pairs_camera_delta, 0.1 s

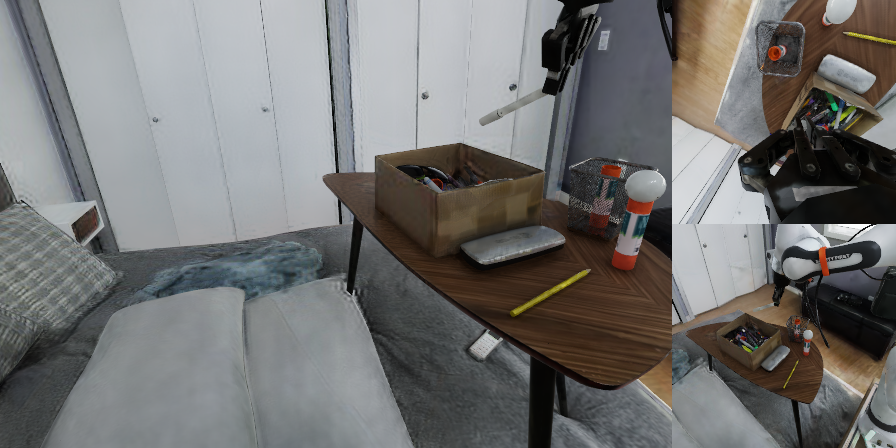R 328 -210 601, 3 75 66, -72 47 -51, 13. Camera 319, -5 -91 -42

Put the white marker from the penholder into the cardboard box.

position x=-54 y=+25 z=+14 rotation rx=+10.5 ry=+17.9 rz=+18.7 grip=-13
